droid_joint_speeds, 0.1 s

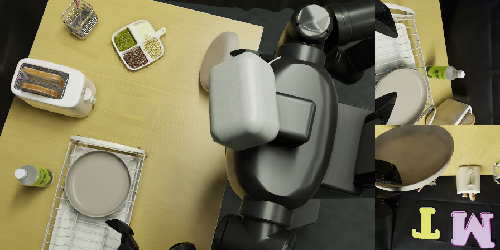R joints 86 -28 6 -130 71 21 -50, 129 -284 194, 99 0 -10, 10 0 99, 14. L joints 19 9 29 -153 -14 74 -55, 377 340 232, 78 -21 -58, -25 -97 1, 92. Camera 157 181 1353, 5 -18 -98, -97 -25 0

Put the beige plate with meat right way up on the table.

[0.00, -0.02, -0.03, -0.08, -0.01, 0.01, 0.06, 0.85, 0.00, 0.00, 0.00, 0.00, 0.00, 0.00, 0.00, 0.00]
